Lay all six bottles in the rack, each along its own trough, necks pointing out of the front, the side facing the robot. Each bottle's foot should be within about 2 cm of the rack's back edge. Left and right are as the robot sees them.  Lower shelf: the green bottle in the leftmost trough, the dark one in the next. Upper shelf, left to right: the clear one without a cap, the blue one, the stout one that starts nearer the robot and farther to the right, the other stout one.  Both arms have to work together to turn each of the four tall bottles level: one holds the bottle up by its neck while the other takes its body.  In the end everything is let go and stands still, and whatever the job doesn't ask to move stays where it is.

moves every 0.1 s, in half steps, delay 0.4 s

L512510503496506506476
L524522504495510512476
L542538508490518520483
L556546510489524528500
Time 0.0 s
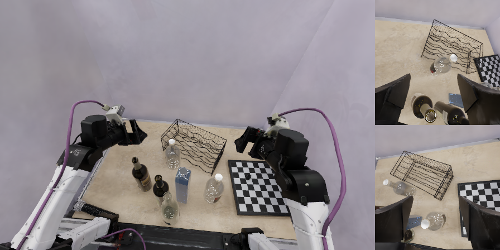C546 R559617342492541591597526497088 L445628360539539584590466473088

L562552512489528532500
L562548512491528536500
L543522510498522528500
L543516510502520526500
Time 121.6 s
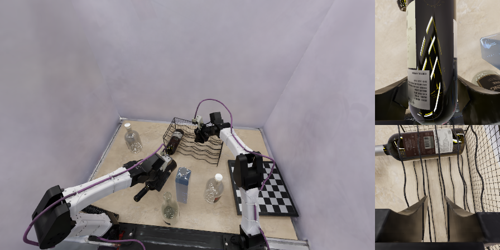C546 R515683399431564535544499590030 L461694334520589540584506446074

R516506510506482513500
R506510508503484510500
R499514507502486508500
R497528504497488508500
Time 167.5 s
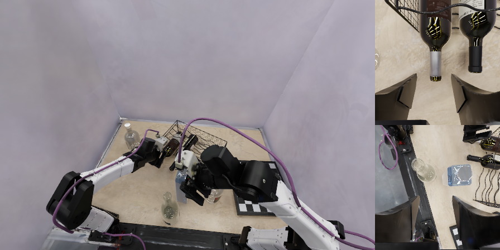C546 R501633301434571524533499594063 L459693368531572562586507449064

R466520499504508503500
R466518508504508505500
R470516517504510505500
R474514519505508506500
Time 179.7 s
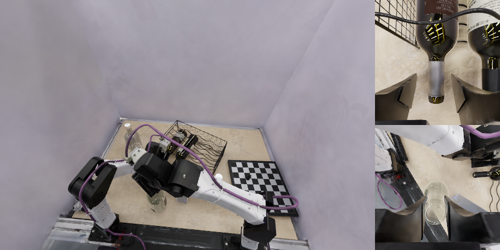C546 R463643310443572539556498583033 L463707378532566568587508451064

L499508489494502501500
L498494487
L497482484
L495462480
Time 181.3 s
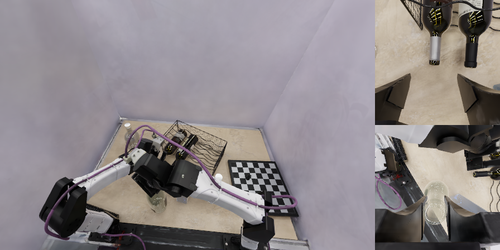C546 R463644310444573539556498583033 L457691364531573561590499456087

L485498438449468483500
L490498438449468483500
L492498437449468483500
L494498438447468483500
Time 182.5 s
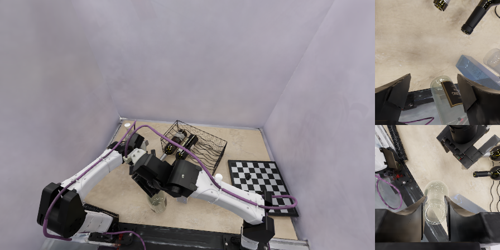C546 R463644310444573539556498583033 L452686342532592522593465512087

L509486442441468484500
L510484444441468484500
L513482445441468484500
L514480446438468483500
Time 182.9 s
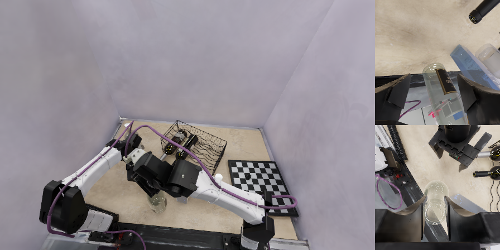C546 R463644310444573539556498583033 L452685335535593508588464530087

L515478448438468483500
L516478450437468484500
L517478452439470485500
L516484459447476488500
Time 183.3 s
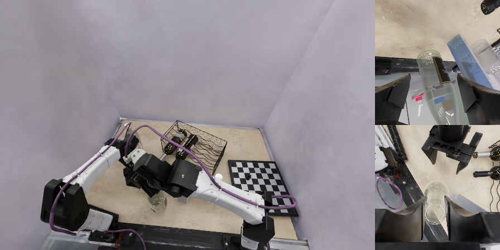C546 R463644310444573539556498583033 L453682328542590493579467553087

L513486463450478489500
L512490465453480490500
L511492463451480491500
L509496464455484491500
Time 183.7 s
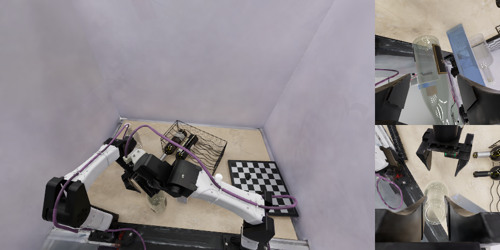C546 R463644310444573539556498583033 L454679324549585481568475569087

L508496463455484491500
L510498462454484492500
L509496464454486492500
L509498469461488492500
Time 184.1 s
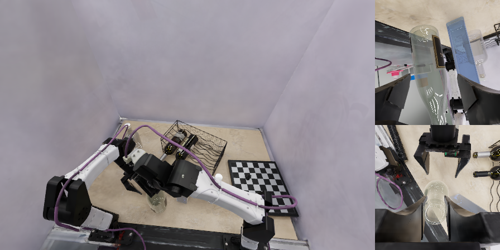C546 R463644310444573539556498583033 L456677322554581476562481576087

L506500475466492494500
L504502476471494496500
L503502479473494495500
L501504479474496497500
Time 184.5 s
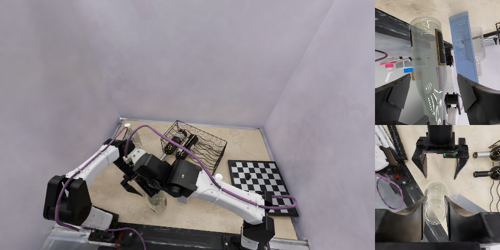C546 R463644310444573539556498583033 L457676319557577472558486581087

L500504482477496498500
L500500487484498499500
L501498493493498499500
L500498496
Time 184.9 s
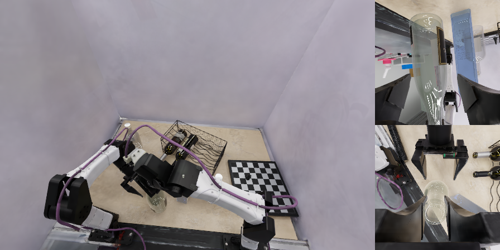C546 R463644310444573539556498583033 L457676318559574469556490583087

hold
hold
hold
hold
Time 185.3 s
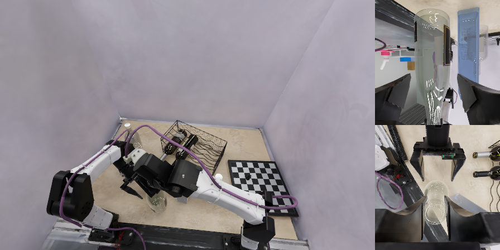C546 R463644310444573539556498583033 L457676316560571463554497584087

L507500492
L514502484
L531504476502502499500
L545504474503502496500
L552504475
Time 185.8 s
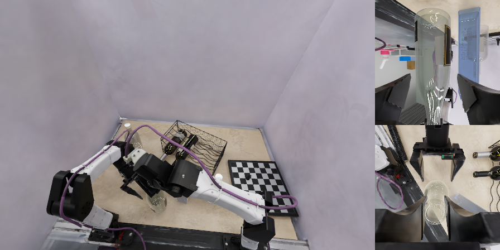C546 R463644310444573539556498583033 L457676316561570463554498584087

L550506480
L545504487503498496500
L538502490
R502498504 L532502493
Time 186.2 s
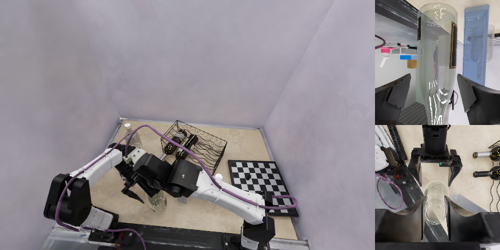C546 R463644310444573539555498583033 L461677311560570461555500584087

L528502498505498496500
L525500497506498495500
L522500500506498495500
L521500498506500495500
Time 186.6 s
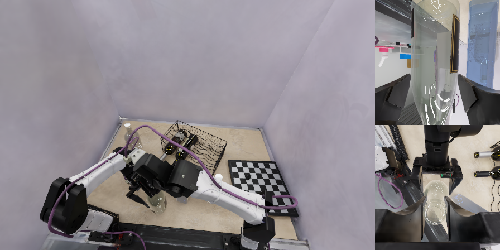C546 R463644310444573538555499584033 L466678308560569460555501584087

L523500498506500495500
L521500497506500495500
L515498499506500495500
L512498503506502495500
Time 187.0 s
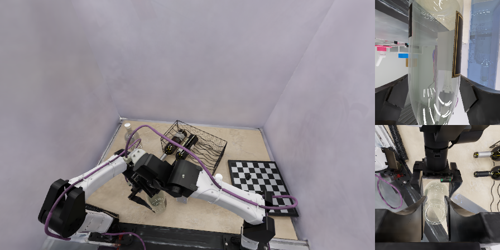C546 R463644310444573538555499583033 L469678306561569460553502585087

L510498502505502496500
L510498502507504496500
L510498502507504496500
L508498503505502497500
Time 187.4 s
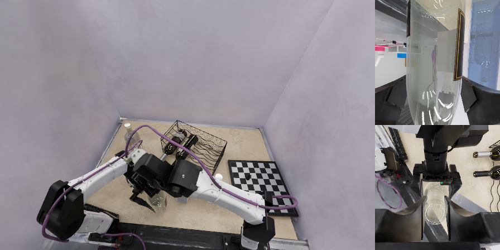C546 R463644310444573539556498583033 L471679306561569461553502585087

R496498502 L505498502
R495496503 L504496503
R494496501 L501496502
R494496501
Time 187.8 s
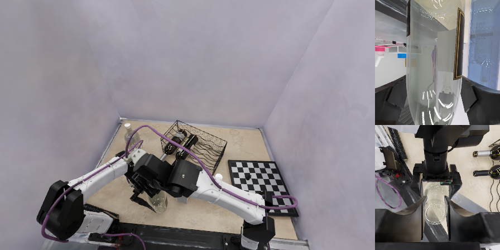C546 R464644310445574539556498583033 L471679306561569461553501585087

R494496501
R494496501
R494496501
R494496501
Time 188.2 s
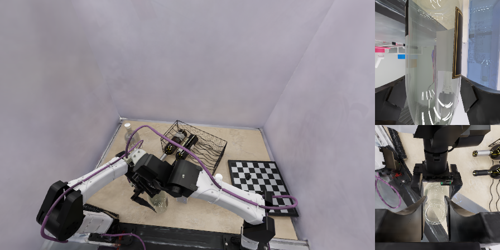C546 R464644310445574539556498583033 L472679306562569462553499585087

R494496501
R496496500
R496496500
R496496500
R496496500 L500498500500500500460
R496496500 L500498500500500500460
R496496502 L500500500500502500460
R496496502 L500498500500502500460
R496496502 L500500500500502500460
R496496502
R496496502
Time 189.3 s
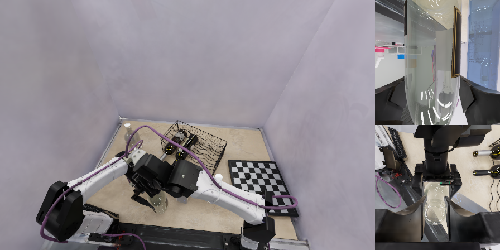C546 R464644310445574539555498583033 L472679306562569462553499585082

R496496502
R496496502
R496500502503502505490 L494496505504504505490
R497502504504504507490 L488494508510506506490
R497506504511508513490 L477496518517510516490
R497512504512512516490 L468502525525514523490
R498518505518516518490 L460506533531518532490
R497520504518518518490 L456506537535520536490
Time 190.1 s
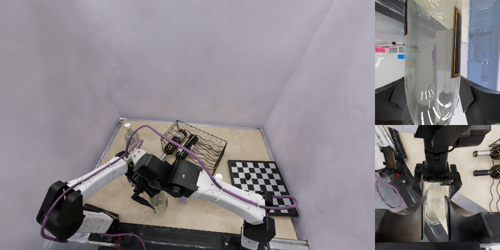C546 R464644310444573539556498583033 L472678306561569462554500584082

R497524504518520518490 L450506540539522539490
R497528504517520516490 L448508543540522541490
R499534503516522514490 L448508548543524543490
R499536503516522514490 L449506551546524544490
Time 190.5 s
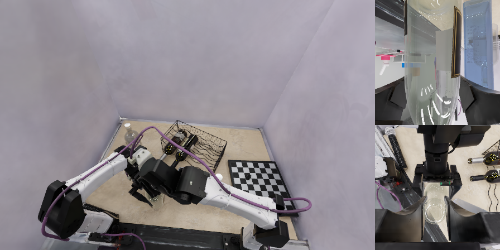C546 R464642311440565546559497581033 L469676309554577464557498582082

R502538504516522514490 L451502555547524546490
R502538504516522514490 L452498557549522545490
R501538506518522514490 L456494560549522545490
R501538506520522513490 L457490561551522544490
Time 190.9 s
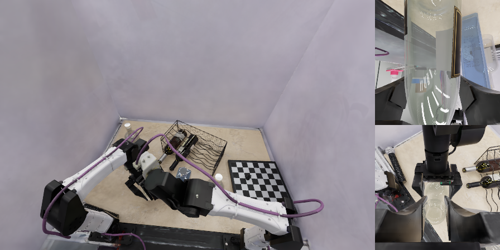C546 R464640311436550558566496575033 L464675314539588472564496577082

R502538508521522512504 L462484563552522542490
R502538508521522512500 L465478566553520541490
R502536508521522512500 L468474567555520540490
R504534507523522511500 L471470568555518540490
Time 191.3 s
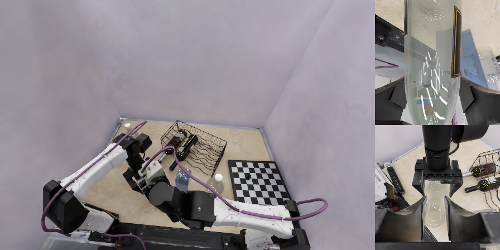C546 R464639310437534570574497568033 L459672320519597487573495568082

R503534505523520511507 L475466568557518539490
R504532507525520510500 L478462569559518538490
R502532508524520508500 L478458569560518537490
R497534508523520506500 L478458569558516536490
